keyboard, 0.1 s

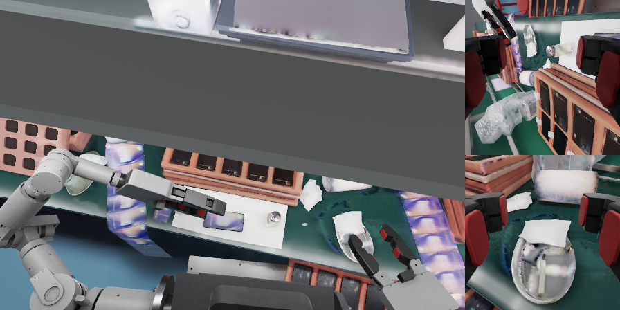R 502 1030 153, -26 40 88, 96 2 28, 106. L -53 905 211, 84 53 -16, -50 85 16, 106. Camera 1171, 1 91 41, 100 -2 0

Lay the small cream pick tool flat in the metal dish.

esc
